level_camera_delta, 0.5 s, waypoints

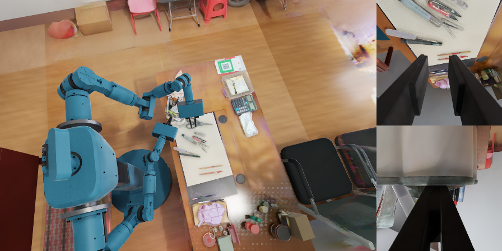R -113 1266 457, 25 37 89, -96 0 27, 0. L 33 1161 385, 15 81 -56, 99 -12 9, 19. Camera 1362, 0 95 31, 100 0 0

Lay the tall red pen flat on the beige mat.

R500500500499501501500 L494492590478458522499
